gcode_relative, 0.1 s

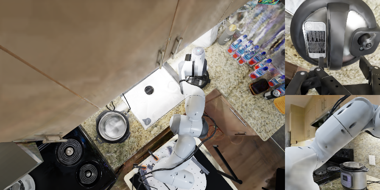R 400 -669 291, -23 -15 -96, 55 -84 0, 60. Camera 300 -9 1690, 17 -14 -98, -64 -77 0

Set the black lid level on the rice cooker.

G91 G1 X-3.3 Y-0.7 Z-7.8 A0.0 B0.0 C0.0 S60.1
